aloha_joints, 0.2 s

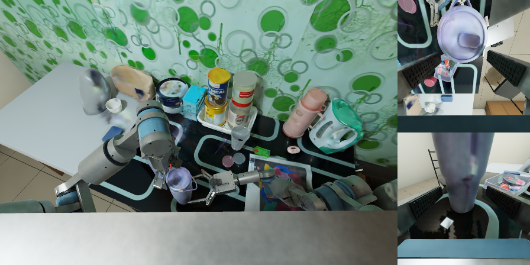R joints 135 -95 -111 15 98 81 -149, 316 54 182, -12 96 -26, 99 13 1, 92. L joints -112 -102 154 -106 -18 125 37, 319 103 356, -1 0 -100, -94 35 1, 92. Torso joints 200. Base. Camera 55 -2 1020, 57 0 -82, -1 -100 0
[-1.950, -1.777, 2.680, -1.850, -0.312, 2.185, 0.642, 0.99, 2.362, -1.663, -1.937, 0.266, 1.702, 1.412, -2.603, 0.99, 0.200, 0.000, 0.000, 0.000]

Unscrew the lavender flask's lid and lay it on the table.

[-1.951, -1.779, 2.680, -1.850, -0.312, 2.187, 0.641, 0.99, 2.363, -1.673, -1.930, 0.268, 1.698, 1.399, -2.603, 1.00, 0.198, 0.000, 0.000, -0.001]
